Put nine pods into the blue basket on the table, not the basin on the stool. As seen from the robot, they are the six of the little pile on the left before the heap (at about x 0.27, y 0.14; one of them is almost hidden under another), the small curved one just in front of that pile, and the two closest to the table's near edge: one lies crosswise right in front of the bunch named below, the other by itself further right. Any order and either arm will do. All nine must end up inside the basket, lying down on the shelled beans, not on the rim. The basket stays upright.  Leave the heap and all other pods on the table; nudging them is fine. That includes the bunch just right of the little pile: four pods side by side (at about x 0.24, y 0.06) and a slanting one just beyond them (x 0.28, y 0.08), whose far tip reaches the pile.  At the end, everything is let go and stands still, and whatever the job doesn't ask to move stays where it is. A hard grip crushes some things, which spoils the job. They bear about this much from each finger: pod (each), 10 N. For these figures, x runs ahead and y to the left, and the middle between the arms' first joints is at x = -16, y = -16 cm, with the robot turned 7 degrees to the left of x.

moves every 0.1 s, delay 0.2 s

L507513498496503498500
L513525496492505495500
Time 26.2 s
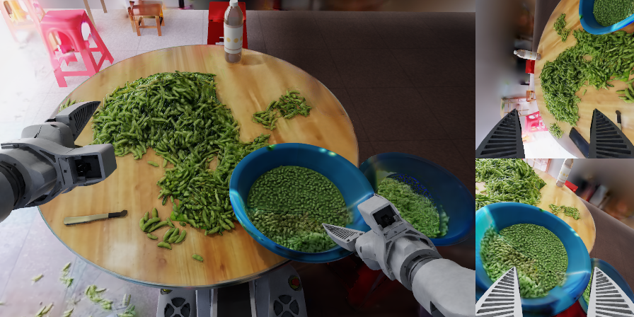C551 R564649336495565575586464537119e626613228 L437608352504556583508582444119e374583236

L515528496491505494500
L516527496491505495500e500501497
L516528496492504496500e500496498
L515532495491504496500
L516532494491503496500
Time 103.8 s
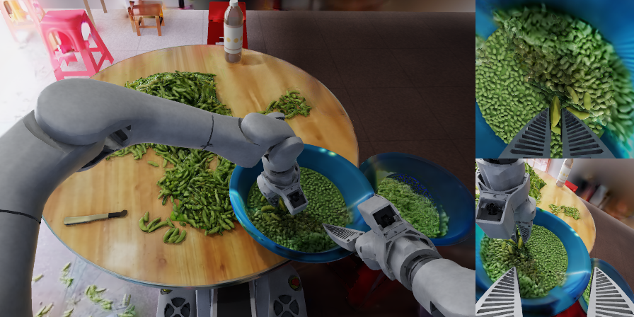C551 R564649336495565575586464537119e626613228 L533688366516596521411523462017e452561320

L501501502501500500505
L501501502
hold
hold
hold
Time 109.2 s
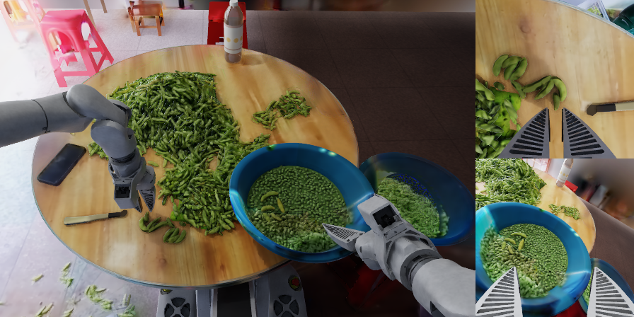C551 R564649336495565575586464537119e626613228 L435699365501600500400501494021e406563310

hold
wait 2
L501503498500502500500
L501507498500504500500
L502508498499503500500
L502507499
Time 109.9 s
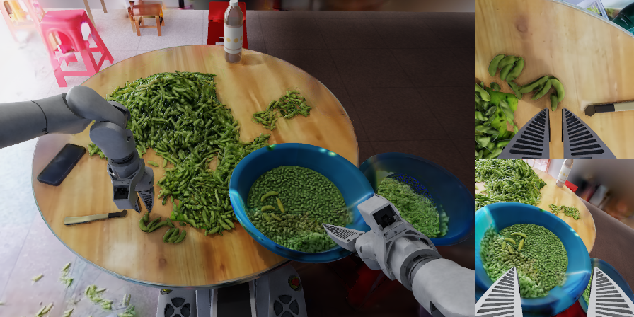C551 R564649336495565575586464537119e626613228 L434700365501600500400501495021e406564310

L501506500
L501505500
L501504501
L501503502
L501502502
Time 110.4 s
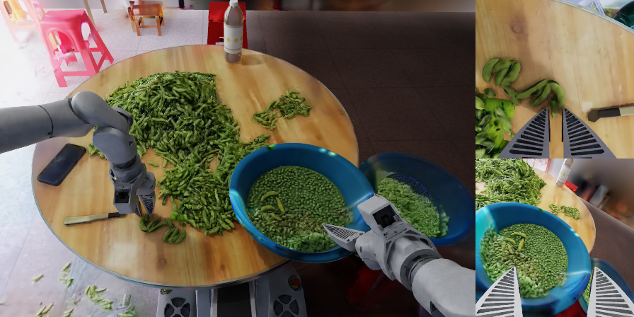C551 R564649336495565575586464537119e626613228 L434704364501600499400501497021e407566311

L501501502
L501500502501500500489
L502500502501500500489
L502499501501500499494
hold
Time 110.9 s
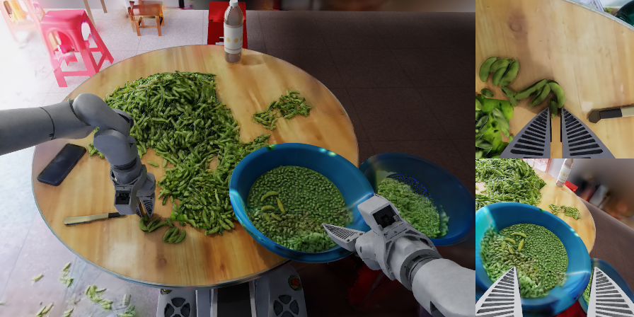C551 R564649336495565575586464537119e626613228 L434705364501600499400501497013e408567311

hold
hold
L501496501
L500492501
L500485500
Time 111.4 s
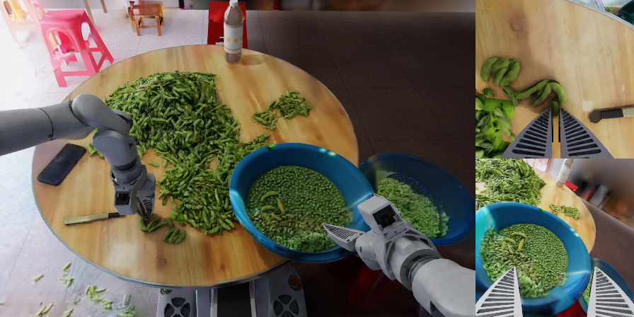C551 R564649336495565575586464537119e626613228 L434705365501600500400501497010e407566311

L500479498
L500486499
L500495499
L500499497
L500500497
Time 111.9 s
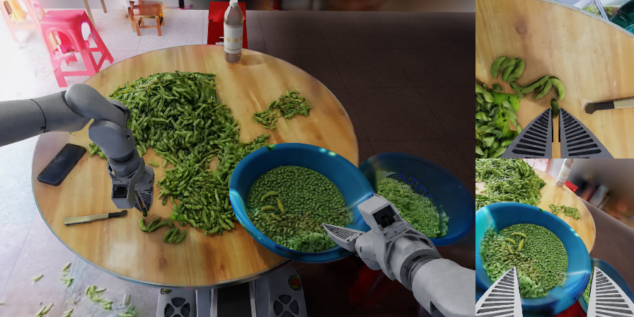C551 R564649336495565575586464537119e626613228 L434699365501600501400501497010e406563309

L500500497
L500500497
L499500498
hold
hold
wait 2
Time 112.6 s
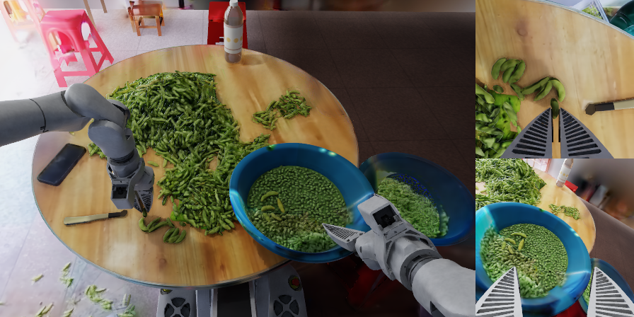C551 R564649336495565575586464537119e626613228 L435698365502600500400502498010e406563309

L506492496
L512485491
L518477489
L521473487501499500500
L527468485
L531464483501498500500
L534463483
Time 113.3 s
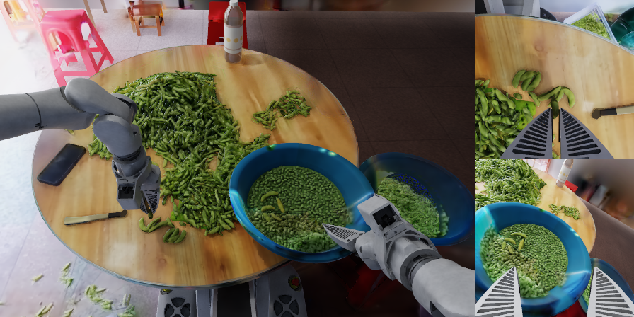C551 R564649336495565575586464537119e626613228 L443689359502600500400502497010e404557306

L535463484
L535466486501499500500
L534470488
L531475490
L530478491502499500500
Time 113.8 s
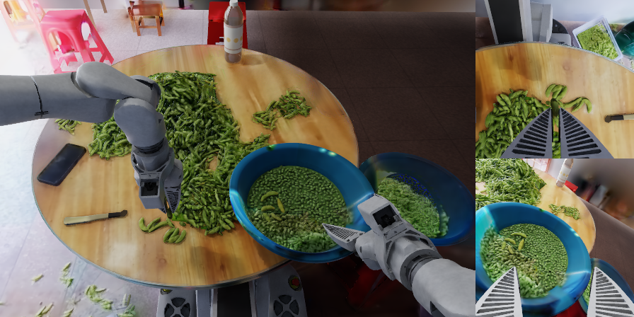C551 R564649336495565575586464537119e626613228 L460672350502600499400502493010e406546303

L530481492e520477499
L530483492e525476499
L532483495501500500500
L533485495501499500500
L534489495
